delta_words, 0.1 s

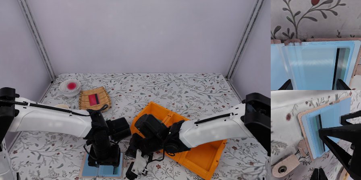R -39 619 347, -67 72 15, -71 -69 15, 0. L -120 643 314, 1 100 -1, 100 -1 -3, 62. Camera 668, -1 65 76, 100 2 0

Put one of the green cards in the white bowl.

L left 4 away 1 ccw 1 tipleft 1 close 5
